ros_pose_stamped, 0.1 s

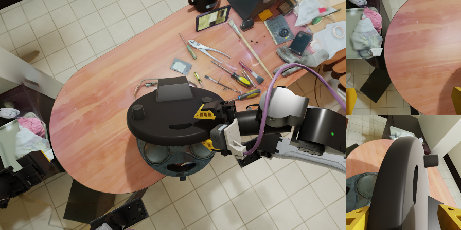R 162 -78 310, 34 83 -43, 89 -13 44, 60. L 272 358 321, 49 2 -87, 1 -100 -2, 93. Camera 148 10 775, 16 -8 -98, -44 -90 0
right_pose: {position: {x: 0.1619, y: -0.0782, z: 0.3099}, orientation: {x: -0.561, y: -0.634, z: -0.503, w: 0.176}}
right_gripper: {position: 0.0601}
left_pose: {position: {x: 0.2720, y: 0.3578, z: 0.3214}, orientation: {x: -0.967, y: -0.002, z: -0.253, w: 0.011}}
left_gripper: {position: 0.0930}

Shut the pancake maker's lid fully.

right_pose: {position: {x: 0.1596, y: -0.0756, z: 0.3033}, orientation: {x: -0.527, y: -0.641, z: -0.555, w: 0.066}}
right_gripper: {position: 0.0593}
